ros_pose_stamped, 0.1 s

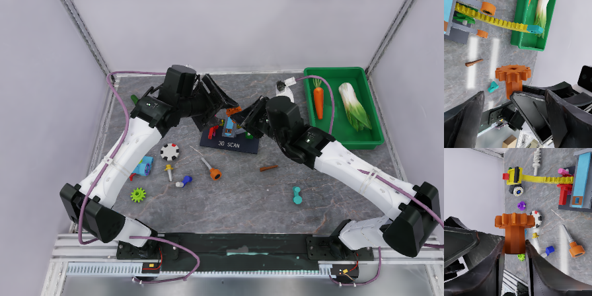R 310 10 289, 76 53 -38, 0 -58 -81, 22. L 319 45 308, 55 -58 -60, 18 -62 77, 71. Camera -149 24 948, 48 4 -88, 1 -100 -4
right_pose: {position: {x: 0.3101, y: 0.0105, z: 0.2886}, orientation: {x: -0.808, y: 0.189, z: -0.374, w: 0.415}}
right_gripper: {position: 0.0218}
left_pose: {position: {x: 0.3186, y: 0.0451, z: 0.3080}, orientation: {x: 0.870, y: 0.205, z: 0.227, w: 0.386}}
left_gripper: {position: 0.0714}

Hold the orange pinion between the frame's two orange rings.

right_pose: {position: {x: 0.3098, y: 0.0105, z: 0.2882}, orientation: {x: -0.808, y: 0.188, z: -0.373, w: 0.415}}
right_gripper: {position: 0.0065}
left_pose: {position: {x: 0.3247, y: 0.0383, z: 0.2986}, orientation: {x: 0.872, y: 0.209, z: 0.221, w: 0.384}}
left_gripper: {position: 0.0721}
